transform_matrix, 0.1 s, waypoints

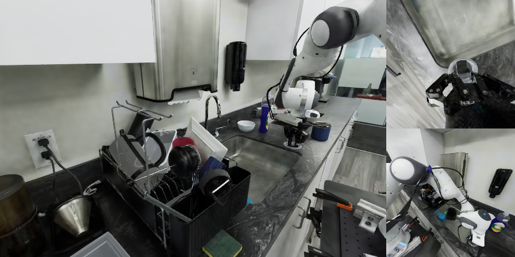R 338 -504 20, 0 1 -100, 82 -57 -1, 39. Camera 257 565 464, 54 -77 -35, -82 -57 0
matrix: 0.565 0.825 -0.005 0.338 0.825 -0.565 0.012 -0.504 0.008 -0.011 -1.000 0.020; gripper: 0.039

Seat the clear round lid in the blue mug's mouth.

matrix: 0.556 0.831 -0.005 0.338 0.831 -0.556 0.009 -0.506 0.005 -0.009 -1.000 0.015; gripper: 0.042
